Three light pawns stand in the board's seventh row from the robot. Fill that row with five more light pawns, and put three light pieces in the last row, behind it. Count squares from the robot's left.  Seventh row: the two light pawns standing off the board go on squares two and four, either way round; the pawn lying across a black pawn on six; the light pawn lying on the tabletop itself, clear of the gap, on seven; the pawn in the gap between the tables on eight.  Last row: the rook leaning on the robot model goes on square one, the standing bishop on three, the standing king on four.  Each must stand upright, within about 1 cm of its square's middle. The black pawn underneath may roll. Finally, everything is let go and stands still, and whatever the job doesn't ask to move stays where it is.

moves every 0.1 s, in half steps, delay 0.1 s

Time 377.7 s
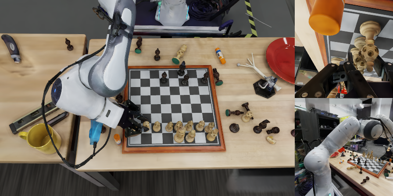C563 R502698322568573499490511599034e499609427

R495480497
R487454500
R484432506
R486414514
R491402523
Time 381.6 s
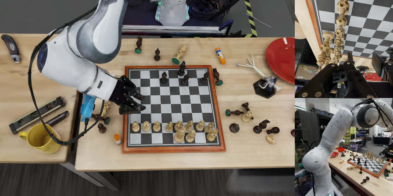C563 R499676333569573499490511599034e501594438

hold
hold
hold
hold
hold
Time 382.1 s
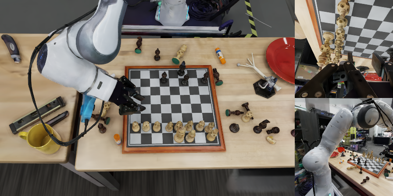C563 R499676333569573499490511599034e501594438

hold
hold
hold
hold
hold
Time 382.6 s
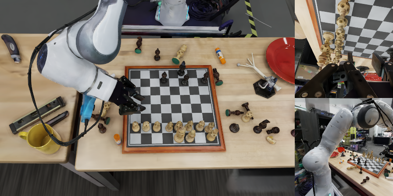C563 R499676333569573499490511599034e501594438

hold
hold
hold
hold
hold
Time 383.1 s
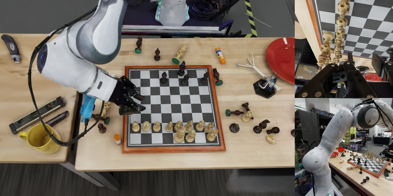C563 R499676333569573499490511599034e501594438

done
